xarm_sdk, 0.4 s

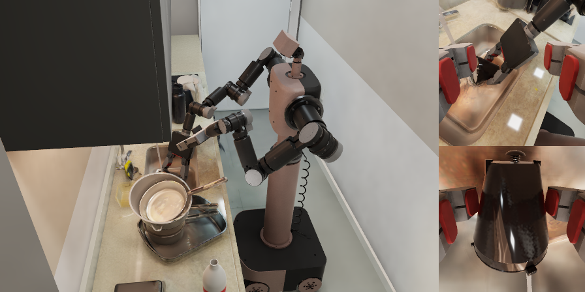R 590 -67 -137, 33 34 -88, -71 70 1, 89. L 484 25 180, 31 -73 -61, -83 -52 20, 104. Camera 510 1557 1190, -9 -82 -56, -99 11 0
right.set_servo_cartesian([590.5, -67.2, -136.8, 179.6, 28.2, -135.0])
right.set_gripper_position(713)
left.set_servo_cartesian([484.0, 24.6, 179.6, 162.1, -49.9, -44.4])
left.set_gripper_position(837)

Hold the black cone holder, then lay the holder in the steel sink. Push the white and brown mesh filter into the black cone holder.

right.set_servo_cartesian([591.5, -66.1, -136.3, 179.3, 28.5, -135.1])
right.set_gripper_position(850)
left.set_gripper_position(849)
